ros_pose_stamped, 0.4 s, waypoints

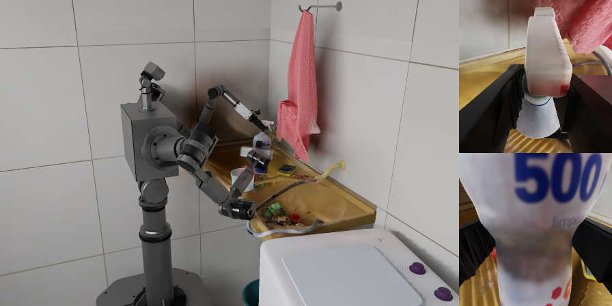R 502 93 118, 54 79 -28, 82 -58 -5, 72. L 530 122 226, 55 -60 -59, -54 -79 30, 27. Camera -333 -1597 795, 35 87 -34, 93 -37 0
right_pose: {position: {x: 0.5017, y: 0.0930, z: 0.1176}, orientation: {x: -0.716, y: -0.355, z: -0.525, w: 0.293}}
right_gripper: {position: 0.0720}
left_pose: {position: {x: 0.5303, y: 0.1216, z: 0.2257}, orientation: {x: 0.868, y: -0.199, z: 0.373, w: 0.259}}
left_gripper: {position: 0.0266}

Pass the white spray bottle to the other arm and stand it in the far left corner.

right_pose: {position: {x: 0.4963, y: 0.0845, z: 0.1194}, orientation: {x: -0.717, y: -0.355, z: -0.524, w: 0.293}}
left_pose: {position: {x: 0.5304, y: 0.1218, z: 0.2249}, orientation: {x: 0.868, y: -0.199, z: 0.373, w: 0.259}}
left_gripper: {position: 0.0000}
